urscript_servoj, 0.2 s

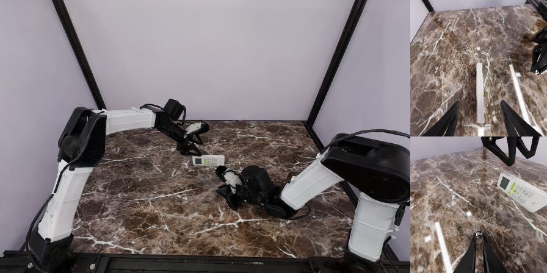R joints 57 106 32 43 -3 -1, 248 -54 42, 47 71 -51, 83 -56 -1, 9. L joints -32 131 107 -35 39 50, 411 28 100, 0 -74 -67, -100 2 -2, 67. Camera -176 -18 657, 77 3 -64, 3 -100 -1
servoj([0.9992, 1.8501, 0.5547, 0.7501, -0.0505, -0.0257]) # right
rq_move(231) # right
servoj([-0.5561, 2.2905, 1.8589, -0.6175, 0.6740, 0.8667]) # left
rq_move(74) # left

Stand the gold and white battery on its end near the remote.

servoj([1.0271, 1.9738, 0.5395, 1.0824, -0.0105, -0.0085]) # right
rq_move(255) # right
rq_move(72) # left
